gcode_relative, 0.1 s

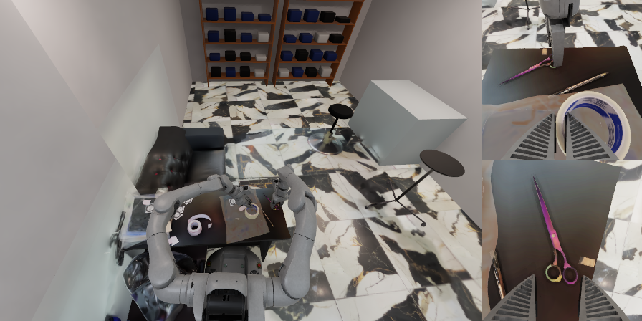R 570 -299 41, 0 1 -100, 31 -95 -1, 58. L 539 -119 100, 5 -58 -82, -100 -9 0, 13. Camera -118 -26 1244, 68 -1 -73, 2 -100 3

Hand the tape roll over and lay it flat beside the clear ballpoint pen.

T1 G91 G1 X-6.3 Y7.9 Z10.3 A0.6 B-0.6 C2.8 S60.1
T2 G91 G1 X0.0 Y0.0 Z0.0 A0.0 B0.0 C0.0 S0.0
